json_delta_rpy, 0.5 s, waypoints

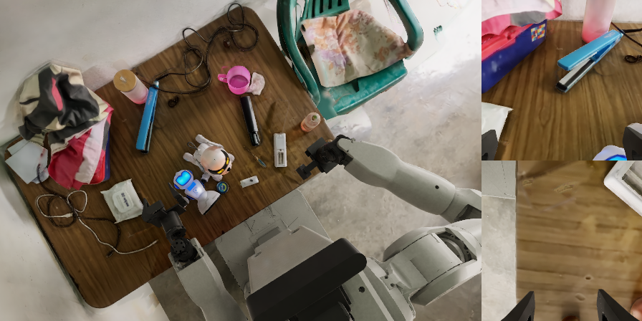R 263 -270 88, 0 14 -99, 99 11 2, 44. L 436 238 167, 91 -1 -41, 0 -100 3, 90. Camera 306 6 1314, 7 -4 -100, -52 -85 0

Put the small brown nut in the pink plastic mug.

{"right": {"position": {"x": 15.6, "y": -69.7, "z": 4.6}, "rotation": {"roll": -5.0, "pitch": 0.2, "yaw": 4.9}, "grip": 0.50}, "left": {"grip": 0.99}}
